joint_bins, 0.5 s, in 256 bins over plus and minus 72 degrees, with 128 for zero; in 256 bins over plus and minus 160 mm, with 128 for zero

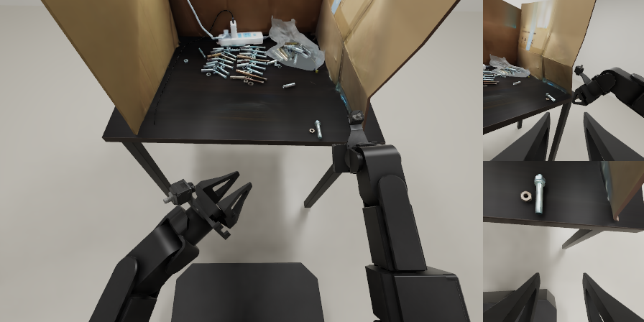R joints -1 7 0 -104 2 0 69, 522 -255 59, 57 -13 -81, 0 -99 15, 45. L joints -21 -10 -12 114 22 -33 -4, 388 26 180, 67 -73 11, -73 -63 24, 35. Torso joints 60. Base. Camera 220 25 555, 50 0 -87, -1 -100 0

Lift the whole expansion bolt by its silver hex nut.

128 128 128 128 128 128 128 116 128 128 128 128 128 128 128 90 128 146 135 128
